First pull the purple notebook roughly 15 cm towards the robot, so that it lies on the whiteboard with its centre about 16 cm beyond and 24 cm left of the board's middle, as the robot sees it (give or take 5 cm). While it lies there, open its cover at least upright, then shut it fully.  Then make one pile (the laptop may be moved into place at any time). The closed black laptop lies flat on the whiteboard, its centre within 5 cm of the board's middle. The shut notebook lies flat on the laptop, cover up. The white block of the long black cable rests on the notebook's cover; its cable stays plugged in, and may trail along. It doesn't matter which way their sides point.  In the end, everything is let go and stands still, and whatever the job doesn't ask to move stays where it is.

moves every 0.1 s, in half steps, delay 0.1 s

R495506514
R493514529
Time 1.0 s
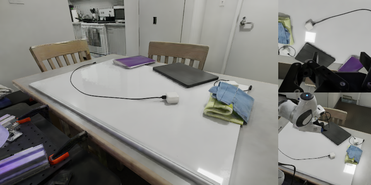C528 R491489371512596524410501543088e390414281

R486526556502498499493
R482534578504498499493
R482534578504498499495
R481536582504498499494
R482538586504500499494
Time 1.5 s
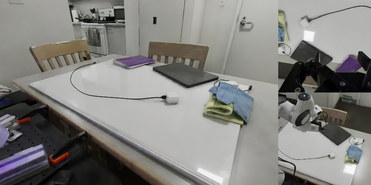C528 R488494380512596525409501541080e393412284

R482538592506500500500
R487530572
R487530572504500501494
R488532576504500499494
R483534588506498498500
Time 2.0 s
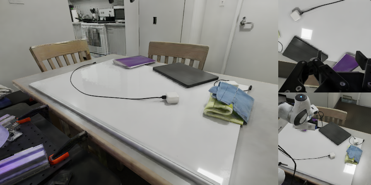C528 R485501393512596526408501539071e398410291

R487526572
R488528576504500501495
R489528580504500501495
R488530592
R492522577
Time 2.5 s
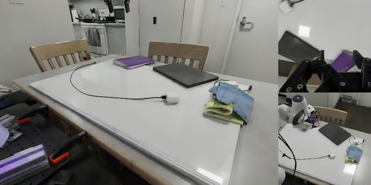C528 R481507405512595528407501538063e403409299

R491526581504500499494
R490528586504500499494
R487532595506498500500
R490524577
R491526581504500501494
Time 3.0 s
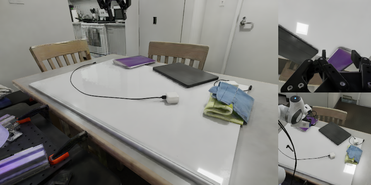C528 R478513418512595530407501536057e407408310

R492528585504500499494
R487532597
R489526580
R490528584504500501495
R491530588506500500495
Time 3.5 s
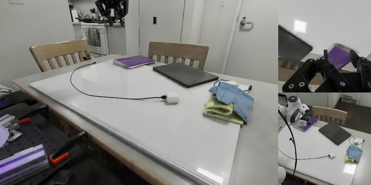C528 R474519431512594531406501535050e411410321

R487532597506498500500
R491526579
R490528584504500501494
R489530588506500500494
R486534599506500500500
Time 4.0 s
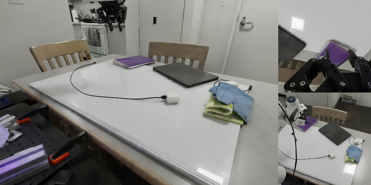C528 R472525443512594533406501533042e414412332

R489526582
R488530584504500501494
R490530590506500500494
R486534599506500500500
R489526582
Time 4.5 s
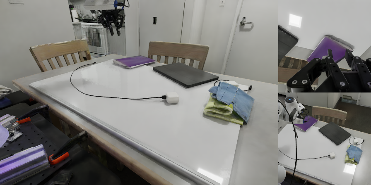C528 R468531456512593534405501531034e416417342

R488530586506500500495
R488530591506500500495
R486534599506500500500
R489526582
R488530586506500498494
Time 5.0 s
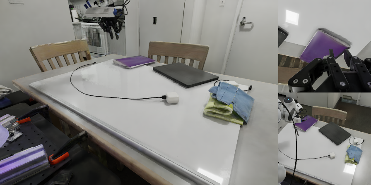C528 R465538469511593536405500530028e418423353

R488532591506498498494
R486534599506498498500
R490526584
R490530586506500498494
R490532590506498498494
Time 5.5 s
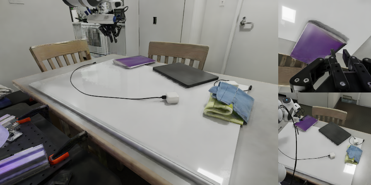C528 R461544481511592538404500529022e419431362

R488536599506498498500
R492528583
R492534583505498496496
R491538588
R489544594
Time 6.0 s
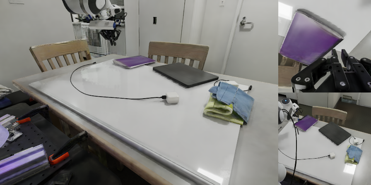C528 R458550494511591540404499527014e419440371

R493534579
R493542579503498497500
R495546580
R494548585
R495540572
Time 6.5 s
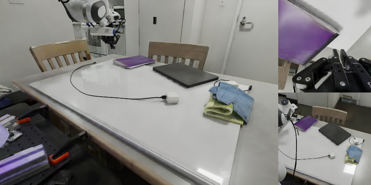C528 R455558506510590542403499526012e419451379

R496538568501498498500
R498532561
R501528556
R500524552501500496500
R500520546
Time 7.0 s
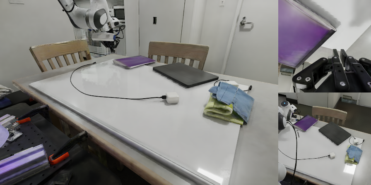C528 R453566515510590543403498525012e419464384

R502516537
R502512531
R504510528501500496500
R505508526
R505508526
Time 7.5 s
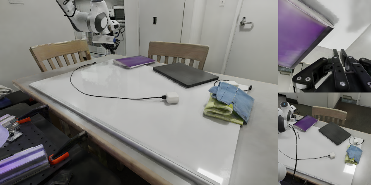C528 R452569520510589544403498524012e419471386

R504508524
R503504520
R504502515
R505498511
R507496509
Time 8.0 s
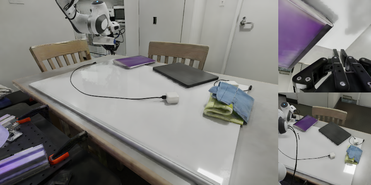C528 R452571522510589545403498524012e419475387

R506496507
R506496507
R504496505
R503498503
R501500502
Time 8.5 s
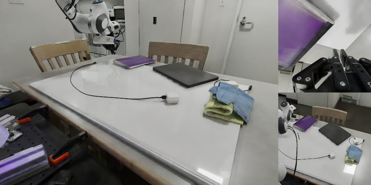C528 R452570523511589544403500525012e419476387

hold
hold
hold
hold
hold
R506522498500500500490
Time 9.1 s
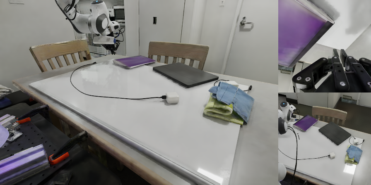C528 R452571523511589544403500525012e418477388

R512542497500500500490
R512556497500500500491
R512562499
R515554500501500502500
R516544500501502502500
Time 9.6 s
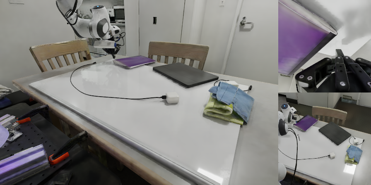C528 R453579521512590542403501525000e419481388

R523524494499502502500
R527510486495504504500
R537500475491506505500
R544496463489506505500
R551498453487508506500
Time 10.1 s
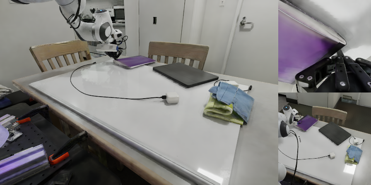C528 R457583519512591539404501527000e421485388

R558498440485510506500
R555498437483510507500
R549498437486508508500
R529498448489506507500
R512498461491502507500
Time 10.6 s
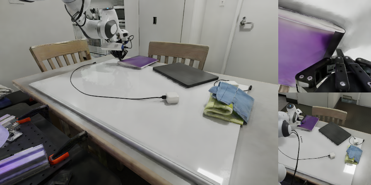C528 R467583513512594532405501532000e424483387

R497486474498498501500
R487474483505496495500
R481454491511492487514
R476438494516490477509
R473440487508496469512
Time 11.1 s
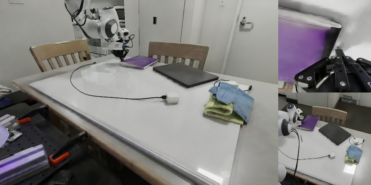C528 R468581513516593535405504531008e423480387

R475450478500504463500
R478460473493512458510
R482468474492514457508
R491476474492516457512
R498484471492518457506
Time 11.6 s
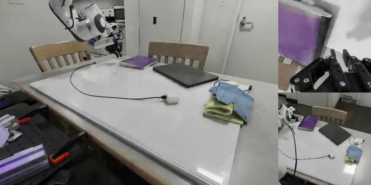C528 R463573514540585533410529533022e408475388

R509494473492518455510
R513502473492518455505
R516508477492516455508
R517508481492516455500
R520510484493514458506
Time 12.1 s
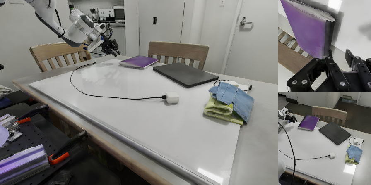C528 R462570509567571523427556540036e392480389

R521512486494512462500
R522514490494510471500
R523512492494508479500
R523510494496506487500
R522506496498504494500
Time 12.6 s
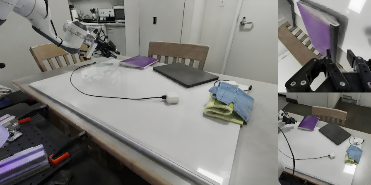C528 R462571508582556516444571542040e387491389

R522506496
R519506495
R519506493
R517506493
R513506494
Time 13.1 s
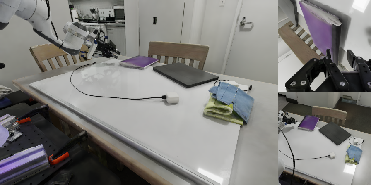C528 R464571507583553515446573543040e387493389

R505506496
R498506499
R492506502
R492506502
R496504501
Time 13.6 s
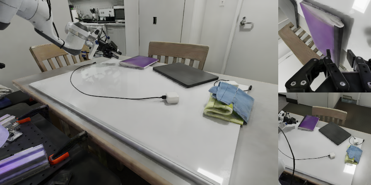C528 R465571507583554514446573543040e388493389

hold
hold
hold
hold
hold
